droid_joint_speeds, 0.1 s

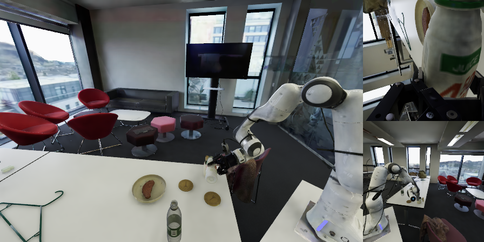R joints 5 19 4 -140 115 121 117, 510 245 145, 40 85 -35, -27 -26 -93, 59. Camera 52 820 747, 74 -56 -37, -60 -80 1

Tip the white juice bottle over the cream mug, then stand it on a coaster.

[-0.01, -0.01, -0.08, -0.08, -0.07, -0.08, -1.02, 0.77]
